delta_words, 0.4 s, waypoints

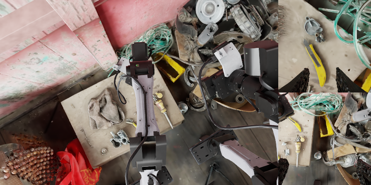R 227 577 118, -25 89 37, 85 2 53, 94. L -10 835 155, -11 99 9, 49 -3 87, 40. Camera 911, 0 99 10, 100 0 0

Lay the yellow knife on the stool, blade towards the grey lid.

R right 0 L right 21 down 4 near 18 tipnear 4 ccw 11 tipright 5 open 1
